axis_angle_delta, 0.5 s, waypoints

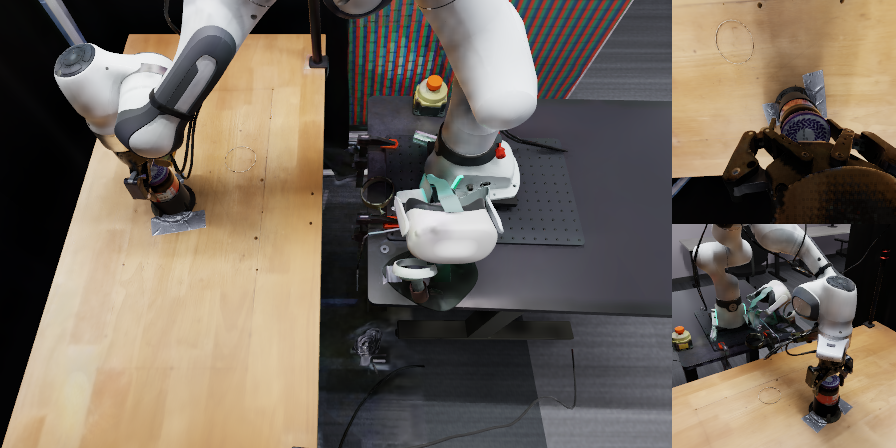R 669 110 94, 0 0 -100, 1 100 0, 88. Camera 237 600 904, 3 -45 -89, -100 -6 -1

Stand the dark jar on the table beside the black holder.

position: -0.2 -0.1 0.4
